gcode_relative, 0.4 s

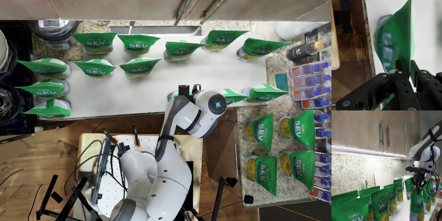R 313 -205 276, 13 -1 -99, 99 -2 13, 15. Camera 225 128 1520, 3 -17 -99, 0 -99 17

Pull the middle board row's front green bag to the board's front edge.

G91 G1 X-0.1 Y0.0 Z-2.5 A0.1 B-0.1 C0.1 S57.0
